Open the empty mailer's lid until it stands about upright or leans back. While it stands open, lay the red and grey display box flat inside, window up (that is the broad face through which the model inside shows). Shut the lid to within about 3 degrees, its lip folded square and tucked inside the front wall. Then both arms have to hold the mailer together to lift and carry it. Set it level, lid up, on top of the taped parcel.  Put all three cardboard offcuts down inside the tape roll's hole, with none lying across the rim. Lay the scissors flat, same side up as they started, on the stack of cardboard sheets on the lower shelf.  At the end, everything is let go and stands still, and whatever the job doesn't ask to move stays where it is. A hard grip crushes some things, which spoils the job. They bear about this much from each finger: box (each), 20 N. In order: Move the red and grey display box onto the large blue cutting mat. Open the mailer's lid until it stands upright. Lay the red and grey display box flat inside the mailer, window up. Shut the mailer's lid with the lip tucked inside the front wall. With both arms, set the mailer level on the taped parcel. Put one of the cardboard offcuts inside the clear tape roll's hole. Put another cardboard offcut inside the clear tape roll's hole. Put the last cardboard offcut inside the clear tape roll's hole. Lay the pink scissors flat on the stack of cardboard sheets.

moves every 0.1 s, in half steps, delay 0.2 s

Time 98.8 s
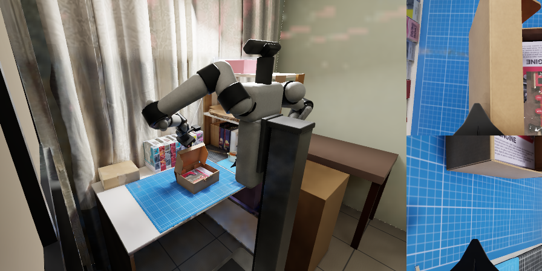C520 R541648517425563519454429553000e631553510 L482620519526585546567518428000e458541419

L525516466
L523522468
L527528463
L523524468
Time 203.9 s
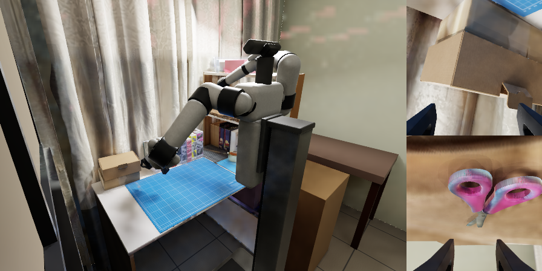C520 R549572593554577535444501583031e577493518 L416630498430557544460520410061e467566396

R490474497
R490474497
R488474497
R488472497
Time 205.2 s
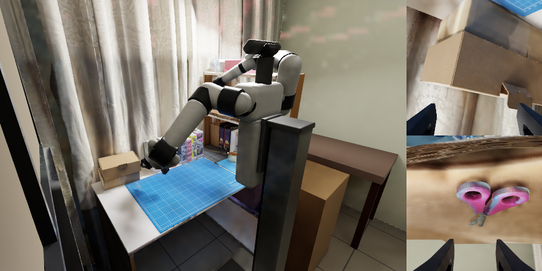C520 R543569589554577535445501584031e574491516 L416630498430557544460520410061e467566396

R504496504
R502498504
R502498502
hold
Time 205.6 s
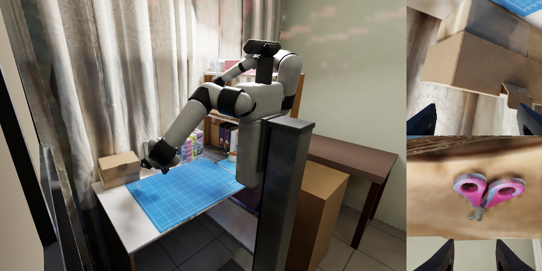C520 R543568590554577535445500584031e574491516 L416630498430557544460520410061e467566396

hold
hold
hold
hold
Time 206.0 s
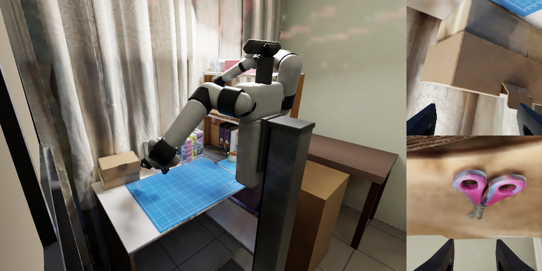C520 R544568590554577535446500584031e574491516 L416630498430557544460520410061e467566396

hold
hold
hold
hold
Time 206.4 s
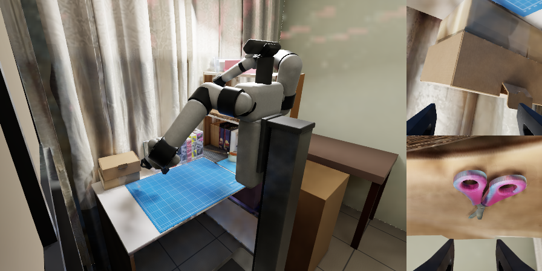C520 R544568590554577535446500584031e574491516 L416630498430557544460520410061e467566396

hold
hold
hold
hold
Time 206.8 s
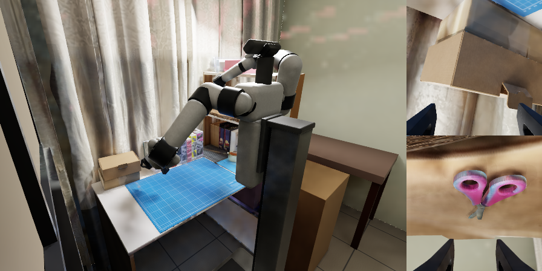C520 R544568590554577535446500584031e574491516 L416630498430557544460520410061e467566396

hold
hold
hold
hold
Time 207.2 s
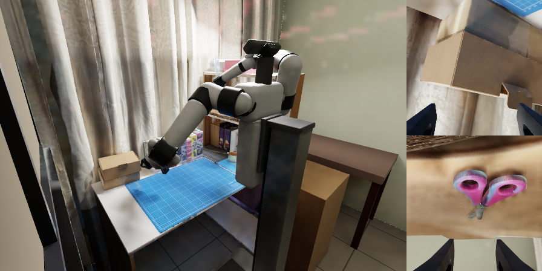C520 R544568590554577535446500584031e574491516 L416630498430557544460520410061e467566396

done
